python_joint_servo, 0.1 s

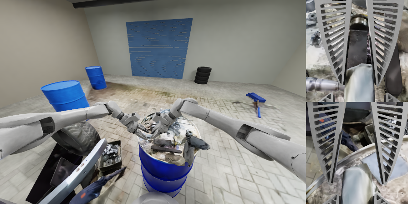R joints 0 -39 -61 -104 15 -52 57, 504 31 97, 4 53 -85, 100 -7 0, 34. L joints -14 55 84 -83 -36 4 -60, 508 74 97, -6 -69 -72, -100 9 0, 54. Base. Camera 52 23 669, 86 0 -51, 0 -100 0
right.servo_j([0.002, -0.683, -1.063, -1.813, 0.268, -0.912, 0.989])
right.gripper.move(0.034)
left.servo_j([-0.236, 0.967, 1.470, -1.457, -0.621, 0.073, -1.055])
left.gripper.move(0.054)
base.move(0.000, 0.000, 0.000)

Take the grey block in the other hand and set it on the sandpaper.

right.gripper.move(0.026)
left.servo_j([-0.242, 0.982, 1.468, -1.465, -0.624, 0.073, -1.066])
left.gripper.move(0.056)
